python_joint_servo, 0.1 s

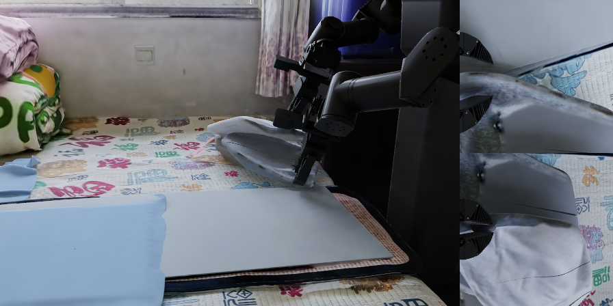R joints 19 -41 12 -123 -80 52 -65, 279 -301 166, 35 -22 -91, -9 -98 20, 10. L joints -20 9 -64 -75 75 36 36, 283 -126 56, 19 -41 -89, -30 -89 35, 44. Camera 592 1034 494, -9 -95 -30, -100 10 0
right.servo_j([0.332, -0.718, 0.210, -2.139, -1.393, 0.910, -1.129])
right.gripper.move(0.010)
left.servo_j([-0.350, 0.166, -1.114, -1.312, 1.302, 0.622, 0.630])
left.gripper.move(0.044)

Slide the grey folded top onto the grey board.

right.gripper.move(0.000)
left.servo_j([-0.350, 0.164, -1.114, -1.309, 1.302, 0.620, 0.626])
left.gripper.move(0.042)
